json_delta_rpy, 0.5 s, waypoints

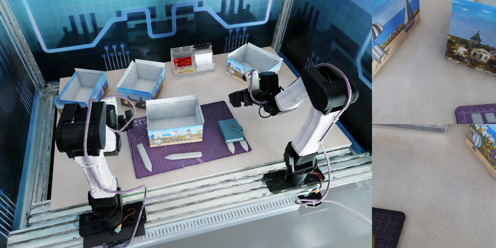R 381 -259 82, 87 16 -47, 20 -98 3, 94. L 374 263 83, 92 -6 -38, -5 -100 4, 94. Camera -438 176 856, 67 -16 -73, -24 -97 -1

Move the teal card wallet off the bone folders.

{"right": {"position": {"x": -33.0, "y": 23.1, "z": 15.9}, "rotation": {"roll": -0.9, "pitch": 15.3, "yaw": -3.5}}, "left": {"position": {"x": -3.4, "y": -13.6, "z": 24.6}, "rotation": {"roll": 4.0, "pitch": 8.5, "yaw": -11.2}, "grip": 0.87}}
